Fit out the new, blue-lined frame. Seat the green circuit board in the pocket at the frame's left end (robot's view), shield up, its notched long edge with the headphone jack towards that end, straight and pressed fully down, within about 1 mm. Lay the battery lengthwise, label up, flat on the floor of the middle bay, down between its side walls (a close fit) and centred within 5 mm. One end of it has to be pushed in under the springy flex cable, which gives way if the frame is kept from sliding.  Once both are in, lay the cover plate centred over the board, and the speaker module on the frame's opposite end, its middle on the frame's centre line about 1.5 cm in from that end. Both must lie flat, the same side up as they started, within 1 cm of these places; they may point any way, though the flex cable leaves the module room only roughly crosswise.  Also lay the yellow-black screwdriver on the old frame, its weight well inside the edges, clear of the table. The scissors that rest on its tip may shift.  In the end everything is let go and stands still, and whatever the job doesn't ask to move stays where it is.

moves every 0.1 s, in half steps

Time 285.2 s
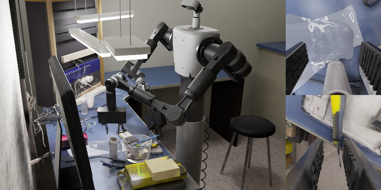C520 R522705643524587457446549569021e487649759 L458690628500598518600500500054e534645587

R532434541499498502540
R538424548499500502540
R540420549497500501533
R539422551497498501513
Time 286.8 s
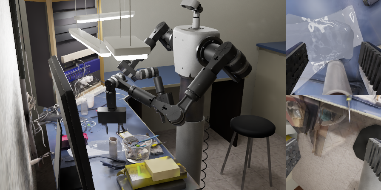C520 R532685656523587456446549568070e481647763 L458690628500598518600500500054e534645587

hold
hold
hold
hold
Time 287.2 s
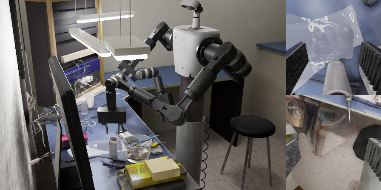C520 R532685656523587456446549568070e481647763 L458690628500598518600500500054e534645587

done
